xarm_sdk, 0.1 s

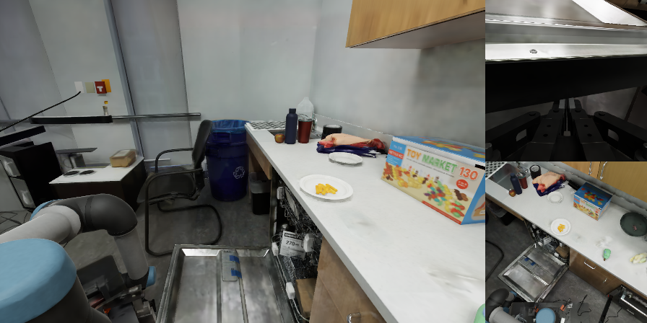R 188 349 249, 32 -76 -56, -81 -53 26, 1. Camera 93 -335 1234, 64 68 -36, 73 -69 -1
arm.set_servo_cartesian([187.7, 348.7, 248.9, 155.3, -51.6, -36.7])
arm.set_gripper_position(14)

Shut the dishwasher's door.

arm.set_servo_cartesian([195.5, 342.5, 292.7, 155.0, -55.6, -36.1])
arm.set_gripper_position(2)
